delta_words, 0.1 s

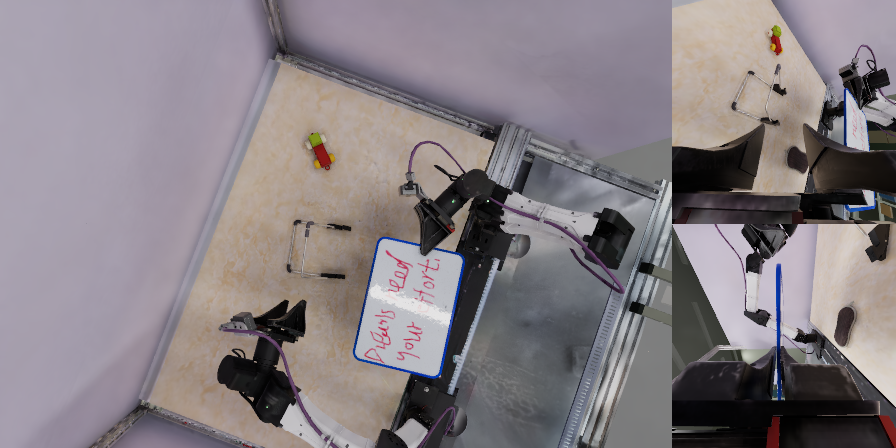R 211 885 -23, -72 1 -70, 3 100 -2, 5. L -107 913 -160, 19 35 92, 74 -67 10, 60. Camera 1126, 0 100 4, 100 0 0

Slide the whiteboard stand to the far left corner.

R right 2 up 3 near 1 tipaway 1 ccw 1 tipleft 2 close 5 L left 4 down 20 away 19 tipnear 5 cw 3 tipleft 13 close 1
